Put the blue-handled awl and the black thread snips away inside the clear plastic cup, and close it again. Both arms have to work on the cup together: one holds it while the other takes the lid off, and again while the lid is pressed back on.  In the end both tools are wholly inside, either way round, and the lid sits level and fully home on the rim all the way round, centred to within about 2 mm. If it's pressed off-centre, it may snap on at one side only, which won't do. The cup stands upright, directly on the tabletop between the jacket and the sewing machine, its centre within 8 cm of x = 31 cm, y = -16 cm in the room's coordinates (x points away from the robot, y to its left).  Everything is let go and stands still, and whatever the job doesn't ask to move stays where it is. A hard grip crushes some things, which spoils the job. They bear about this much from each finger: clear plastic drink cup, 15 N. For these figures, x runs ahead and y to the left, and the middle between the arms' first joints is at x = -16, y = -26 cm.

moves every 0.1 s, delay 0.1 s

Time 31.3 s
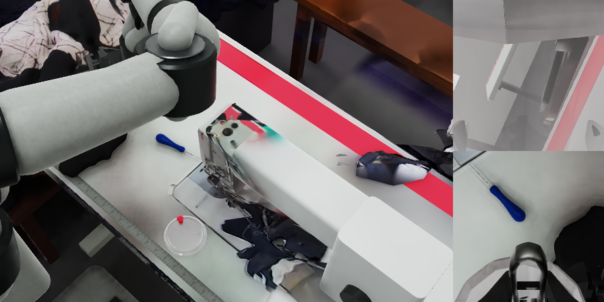C557 R465706407499600498405499469019e489619345 L461714431589507544515588455069e343691372

R499499504
R499499504
R499499504
R499500503
hold
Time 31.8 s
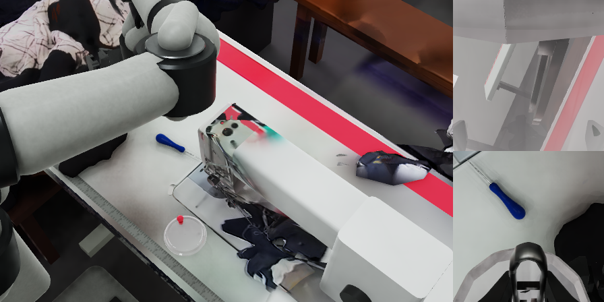C557 R465706408499600499405499469019e489619345 L461714430590508544514588455069e343691372

hold
hold
hold
R500500500500500500514
R500500500500500500513
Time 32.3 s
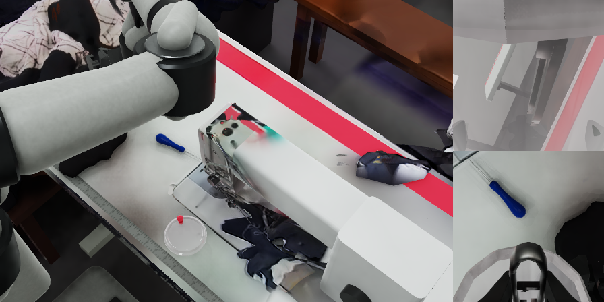C557 R465706408499600499405499469019e489619345 L461714431590508544514588455069e343692372

R500500500500500500510
hold
hold
hold
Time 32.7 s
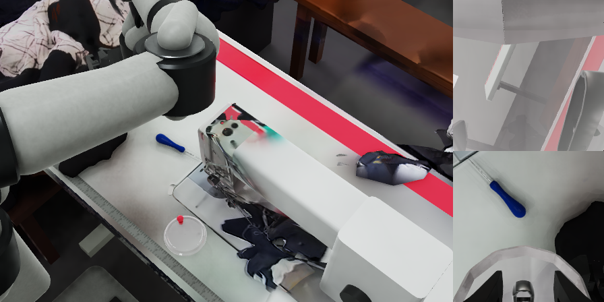C557 R465706408499600499405499469030e489618345 L461714431590508544514588455069e343692372

R502498496
R503495491
R507491481
R509488473 Le504506489
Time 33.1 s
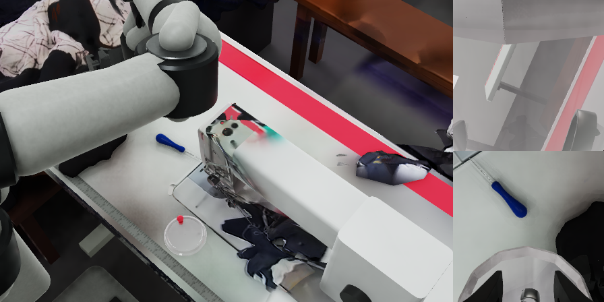C557 R465705406499600500405499469030e490617344 L461714431590508544514588455069e343692371

R512493475499507498500e505479480 Le504507487
R512497481499513498500e501480484
R510506491499523499500
R509513498500531499500
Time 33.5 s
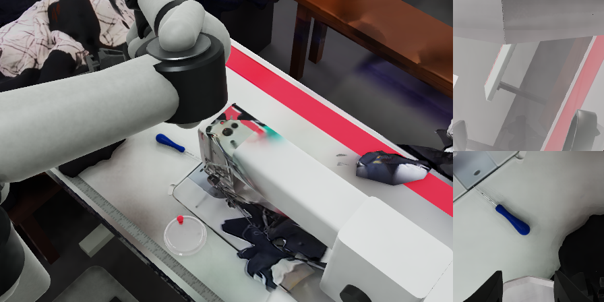C557 R468703399498600500401498487030e492610337 L461714430590508544515588455069e344693369

R509520503499536498500 L499499504
R506522506499538499500 L497497508e503503494
R505523509499538499500 L494492516e501502498
R503524507499538500500e509519496 L492489522
